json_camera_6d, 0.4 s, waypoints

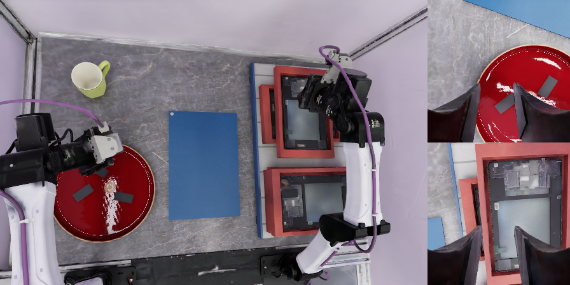R 280 -140 795, -9 -54 83, 99 7 16, 39. L -271 22 683, 54 -16 82, 35 93 -5, 40. Camera 900, 23 -13 -96
{"right": {"position": [0.280, -0.140, 0.795], "rotation": [0.142, -0.836, -0.530, 0.985, 0.069, 0.156], "gripper": 0.039}, "left": {"position": [-0.271, 0.022, 0.683], "rotation": [0.762, -0.318, -0.564, 0.354, 0.934, -0.048], "gripper": 0.040}}

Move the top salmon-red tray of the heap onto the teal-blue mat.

{"right": {"position": [0.269, -0.144, 0.799], "rotation": [0.127, -0.835, -0.536, 0.979, 0.019, 0.202], "gripper": 0.040}, "left": {"position": [-0.271, 0.022, 0.683], "rotation": [0.763, -0.318, -0.563, 0.355, 0.934, -0.047], "gripper": 0.040}}
